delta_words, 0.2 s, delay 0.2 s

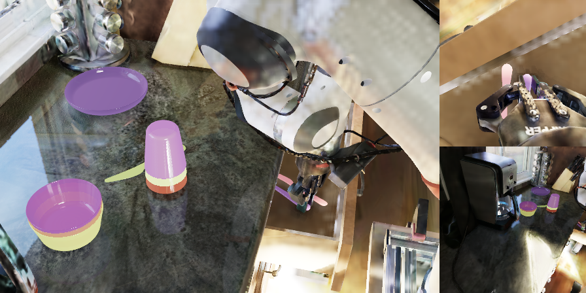R 187 841 869, -5 100 4, -65 0 -76, 21. Camera 883, 0 62 79, 100 0 0

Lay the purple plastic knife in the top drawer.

R left 1 up 1 tipaway 0 open 14
